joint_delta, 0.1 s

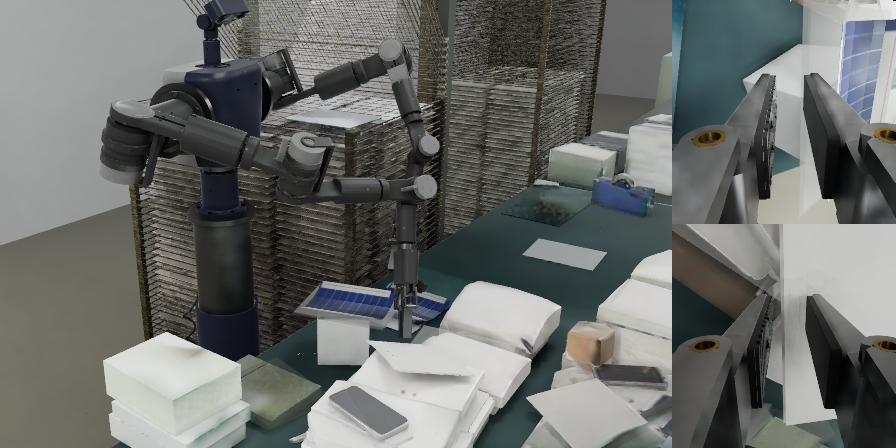R joints -19 105 12 -31 41 97 14, 573 -178 119, 14 -46 -88, 50 -73 46, 18. L joints -23 80 65 -89 143 30 32, 477 57 179, 0 -70 -71, -1 -71 70, 14. Camera 943 -1677 951, -32 88 -34, 94 34 0

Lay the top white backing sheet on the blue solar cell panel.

R498498501502500497500501 L500500500500500500500501
